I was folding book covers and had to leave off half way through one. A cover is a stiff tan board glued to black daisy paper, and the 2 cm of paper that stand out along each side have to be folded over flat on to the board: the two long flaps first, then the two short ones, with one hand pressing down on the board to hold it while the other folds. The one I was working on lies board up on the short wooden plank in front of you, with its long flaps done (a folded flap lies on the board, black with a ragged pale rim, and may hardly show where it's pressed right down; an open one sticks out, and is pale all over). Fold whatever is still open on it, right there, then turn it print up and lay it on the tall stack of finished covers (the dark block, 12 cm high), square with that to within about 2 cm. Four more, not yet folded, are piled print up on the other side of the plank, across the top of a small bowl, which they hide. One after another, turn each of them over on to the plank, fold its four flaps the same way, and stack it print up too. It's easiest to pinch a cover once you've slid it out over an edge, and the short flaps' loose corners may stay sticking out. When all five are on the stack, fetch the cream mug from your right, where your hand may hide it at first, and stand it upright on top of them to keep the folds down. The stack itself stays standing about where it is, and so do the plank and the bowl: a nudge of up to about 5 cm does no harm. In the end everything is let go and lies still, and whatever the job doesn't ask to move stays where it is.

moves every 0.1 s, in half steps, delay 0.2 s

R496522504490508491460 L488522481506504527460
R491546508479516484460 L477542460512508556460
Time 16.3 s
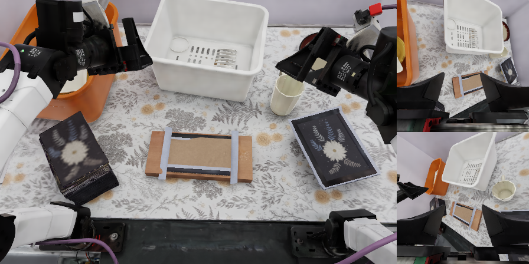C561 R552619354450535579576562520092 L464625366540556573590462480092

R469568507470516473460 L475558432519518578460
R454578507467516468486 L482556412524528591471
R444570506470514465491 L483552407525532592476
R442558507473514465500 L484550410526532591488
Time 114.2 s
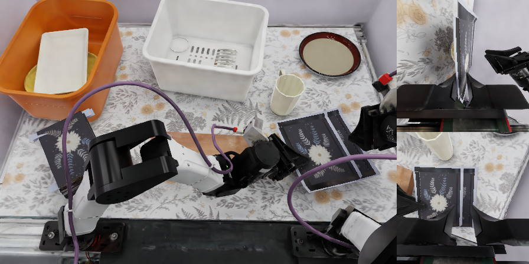C561 R601656336479577560596505526039 L568670324578536552536407511018

R536470505461522478500 L497494500499500507492
R523490499472516486500 L497490500499500507494
R515504492480512490500 L497490500498500509495
R509514484484510494500 L499486501498500511495
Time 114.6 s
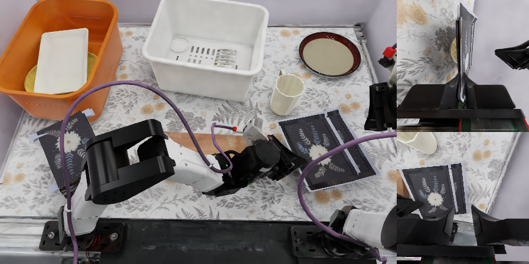C561 R607648339492588547599500517039 L567669324577537552536408511005

R506514484487508494500 L497484503497498516500
R507512490491506495500 L505462494498500509500
R507512493491506495500 L513440485499500504500
R505510494493506496500 L513454485500500503504
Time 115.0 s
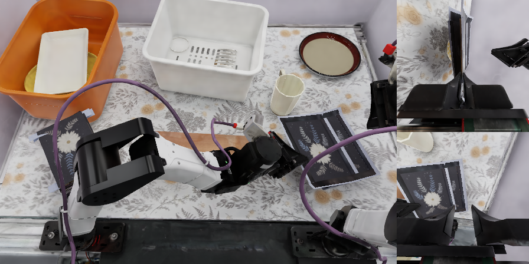C561 R607648338494590544599499515039 L567664323577538551537408512003

R504510496494504497500 L514466491
R503508497 L510478504
R501506499 L508486512
R499504499 L506484514
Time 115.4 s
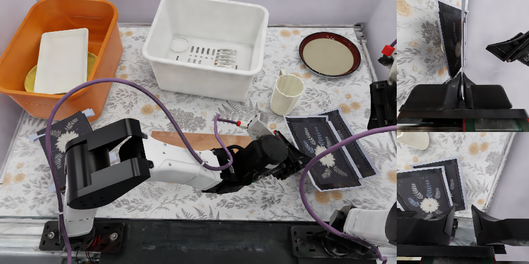C561 R608649337497591541599498512039 L568660320578539549539409511002

R497504500 L509482514
R497504500 L509482514501496496500
R497504500 L506486511
R499504499 L502496507
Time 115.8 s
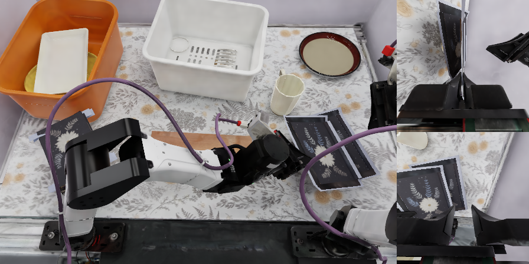C561 R608649337497591541599497512039 L569659320577539550539409511002

R499504499
R499504499
hold
hold
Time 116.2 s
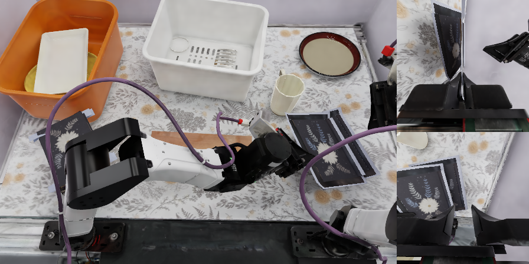C561 R608649337497591541599498512039 L569658321577538551538408511002

hold
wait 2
L466498496517516520500
L432494493532532539500
L392468498548546554500
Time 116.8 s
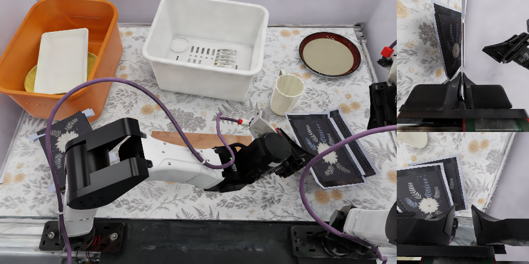C561 R608650337497591540599498512039 L569658321577538551539408511002

L363444501560554562500
L356430505572560567500
L356436505578562575500
L354472507583564587500
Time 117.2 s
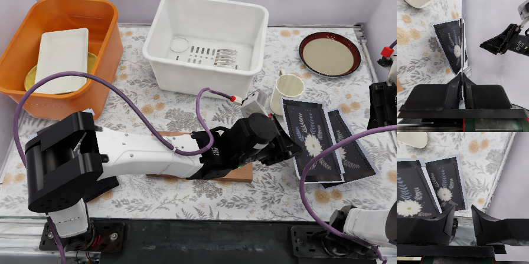C561 R608650337497591540599498512039 L554643324578540548554418480002

L356494511585564597500
L358510521588564606500
L359516529591562611500
L364526529587564615500
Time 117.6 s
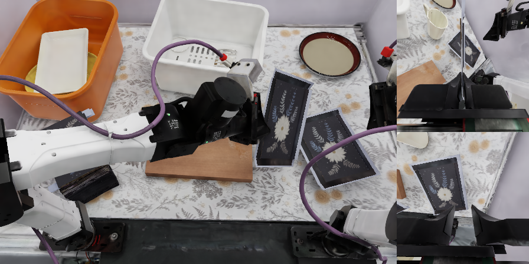C561 R608650337497591541599498512039 L534633328573548548568458440002

L369530530585564618500
L371542530578566623500
L370552531571568625500
L374564530558568621500
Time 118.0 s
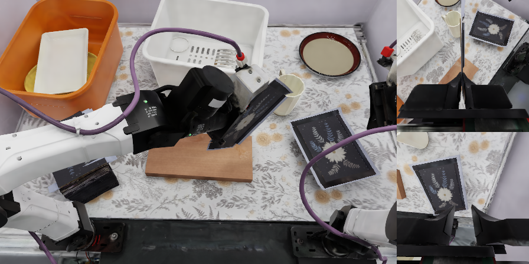C561 R608650337497591541599498512039 L518634331559562551552519417002

L378574528546566616500
L406588524529548588500
L432598519518532564500
L461590511506516535500
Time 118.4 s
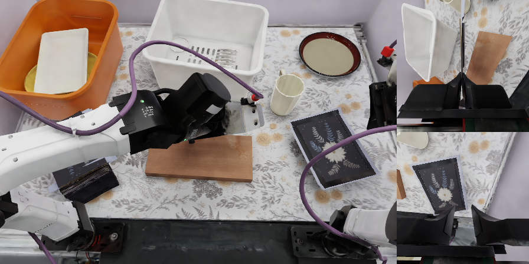C561 R608650337497591541599498512039 L504641336541573555509556418002

L483576504502506515500
L489568498498502509500
L484568491495500512500
L484556491495500512500
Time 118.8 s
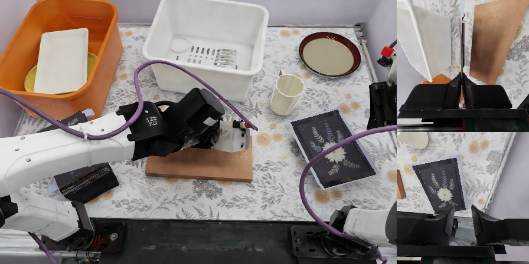C561 R608650337497591541599498512039 L500650337536576554498559419002

L485546492495502512500
L486538495496500510500
L486536495496500510500
L487536494495500512500
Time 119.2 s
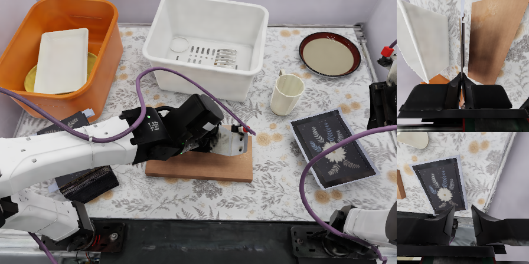C561 R608650337497591541599498512039 L500653336536576554497559419002

L485538492495500512500
L487534494496500510500
L488524495498500509500
L496508499
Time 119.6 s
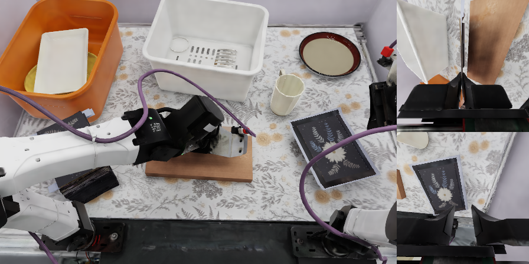C561 R608650337497591541599498512039 L498656336533578553495557418002

hold
L501496501
L501496501
L501496501
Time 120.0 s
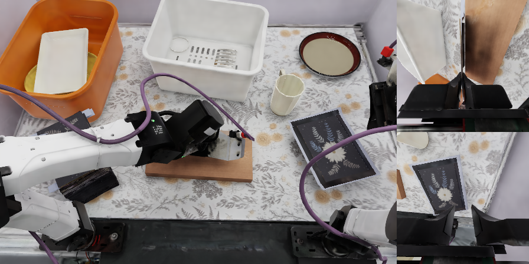C561 R607650337497591541599498513039 L497658336531579553495557418002

L501496501
L501496501
L501496501
L503496500
L503496500
L503496500
R463506496495488506500 L500482492500498497500
R429512493488474513500 L500470482500494497500
R386514492483458517500 L495484463499494499500
R358514488480448520500 L490500448494494497500
R341516486476442521500 L488514444494494497500
R335518484474440520500 L484522443494494497500
R333518485474438520500 L488520462507490495500
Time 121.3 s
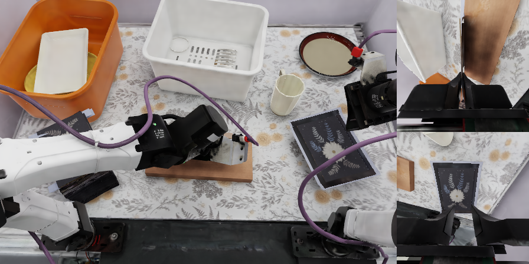C561 R589651338481592534592505538039 L499656331532579553495557418002

R334512488477438520500 L495512482519486490500
R331504494483438519500 L498506482544480483500
R330500501488438519500 L500500479568478475500
R326500497491436519500 L493534451567492488500
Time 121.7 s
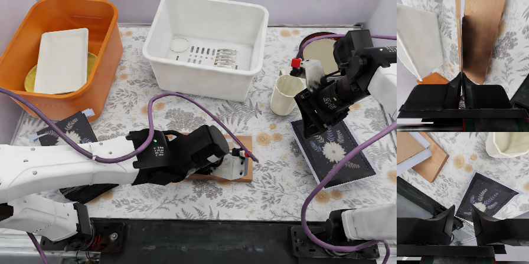C561 R563656337466593512572517568039 L499659326531575558497562422002

R324502499492436517500 L482566436559504499500
R323504497495436517500 L484548461541500499500
R321504496497436519500 L484526488525494496500
R325506494500442518500 L487508502510494495500
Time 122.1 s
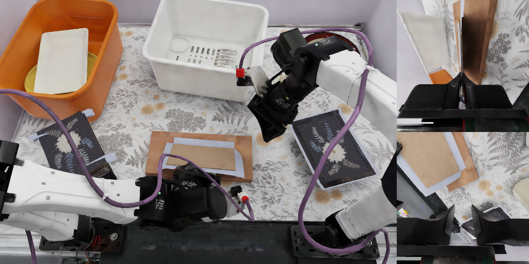C561 R536658335459591493543526587039 L499667315534555576492582444003

R330504493501446520500 L488506505504494496500
R361510494504460517500 L485508505503494497500
R386514495504470514500 L482508505503494500500
R434524490499484507500 L483508504
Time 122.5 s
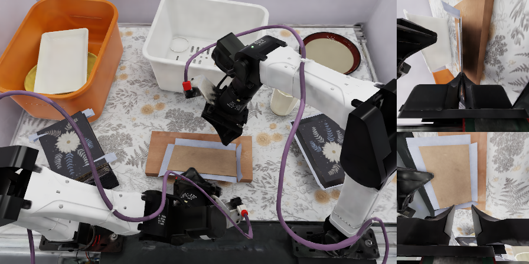C561 R511661334457588481514528595039 L499667315535552578495584446002

R464530486497492503500 L489504503
R482522490 L493502502
R490514491 L496500502
R494508489
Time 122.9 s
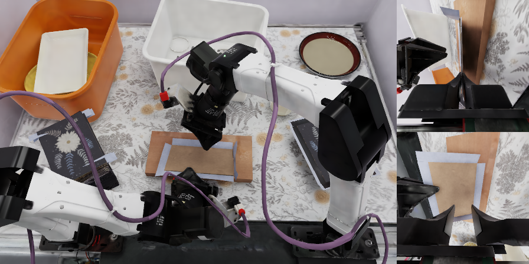C561 R504666333456587479507527596039 L497668315534551579496585447002

R494502492
R495504490
R497504489
R497502489
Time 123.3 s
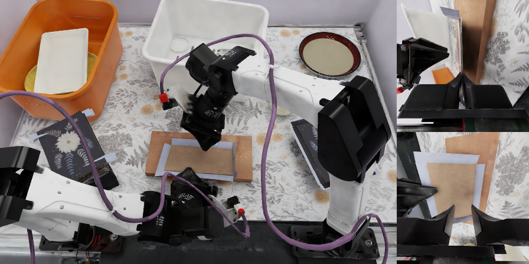C561 R503666333456587479506527596039 L497668315534551579496585447002

R498502490
R500504494
R501504496
R503504497
hold
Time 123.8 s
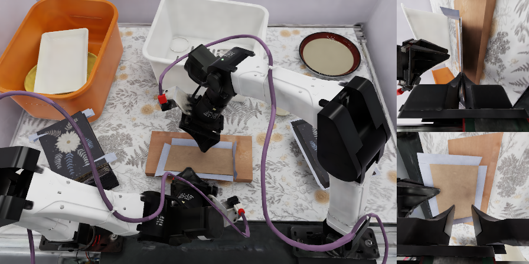C561 R502666332455587477506528596039 L497668315534551579496585447002

hold
hold
hold
L501502499499500499524
